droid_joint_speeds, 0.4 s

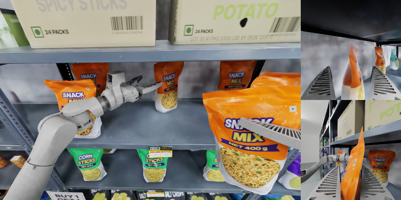R joints -153 -40 72 -139 80 27 57, 298 -214 232, 56 83 7, 83 -56 0, 61. L joints 44 29 0 -134 -42 39 -17, 614 25 210, 71 -70 6, -70 -72 0, 120. Base. Camera 57 24 420, 87 0 -50, -1 -100 -2

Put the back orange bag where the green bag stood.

[0.00, 0.00, 0.00, 0.00, 0.00, 0.00, 0.00, 0.53, -0.05, -0.01, 0.05, 0.05, 0.00, -0.01, 0.00, 0.00, 0.000, 0.000, 0.000]
